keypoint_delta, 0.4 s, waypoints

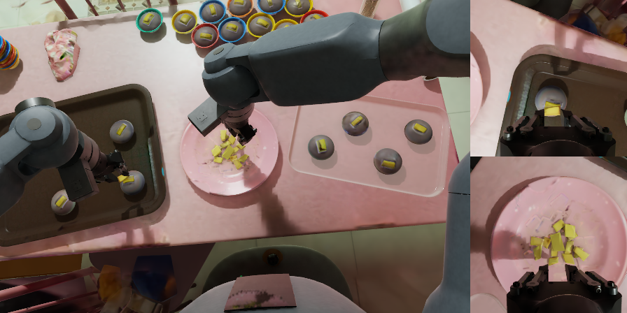R -79 824 263, -5 100 -4, -65 0 76, 26. L -350 795 172, 0 100 0, -91 0 -41, 25. Camera 876, -10 96 26, 99 11 0

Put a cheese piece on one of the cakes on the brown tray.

R500507499497500504503500498 L500506499505501501497501498
